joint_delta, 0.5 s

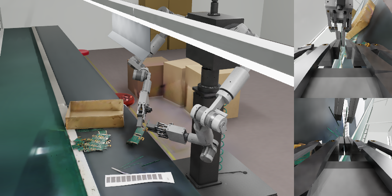R joints 128 -80 -137 -90 28 43 -78, 397 72 143, 42 74 -52, 27 45 85, 2. L joints 44 68 49 -84 73 92 -88, 348 110 141, 63 -77 1, -39 -33 -86, 13. Camera 934 1677 917, -32 -88 -34, -94 34 0

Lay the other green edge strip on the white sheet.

R486501503535538441516498 L500500500500500500500501
